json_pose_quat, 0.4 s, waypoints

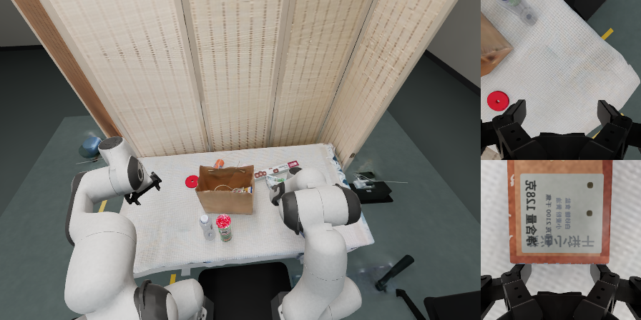R 469 -303 17, -15 -9 -98, -51 86 0, 72. L 391 382 373, 0 0 -100, -71 70 0, 85. Camera -55 0 1165, 62 -1 -79, -3 -100 -1
{"right": {"position": [0.469, -0.303, 0.017], "rotation": [0.087, 0.262, -0.961, 0.022], "gripper": 0.072}, "left": {"position": [0.391, 0.382, 0.373], "rotation": [0.002, 0.385, -0.923, -0.001], "gripper": 0.085}}

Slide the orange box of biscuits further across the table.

{"right": {"position": [0.416, -0.329, 0.018], "rotation": [0.083, 0.288, -0.954, 0.023]}}
